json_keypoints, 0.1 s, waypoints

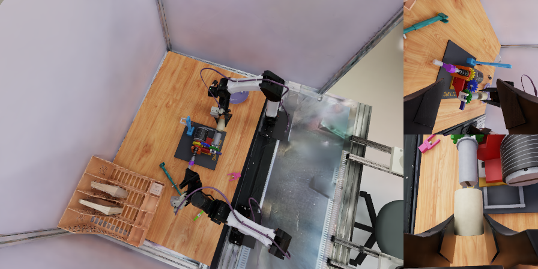R 262 -165 95, -14 84 -52, 97 2 -24, 42. L 322 191 222, 82 -34 -47, 27 -50 82, 84. Camera 214 303 1349, 10 -28 -95, -94 -34 0
{"right": {"points": [278.9, -265.7, 157.2, 231.6, -165.4, 101.9, 291.7, -164.2, 87.3]}, "left": {"points": [223.8, 231.2, 277.9, 335.6, 164.7, 264.3, 308.0, 217.0, 178.9]}}

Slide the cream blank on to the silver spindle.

{"right": {"points": [276.7, -268.4, 141.7, 250.9, -164.3, 87.1, 270.3, -163.8, 82.5]}, "left": {"points": [224.5, 231.3, 278.5, 336.4, 164.9, 265.2, 308.7, 217.2, 179.4]}}
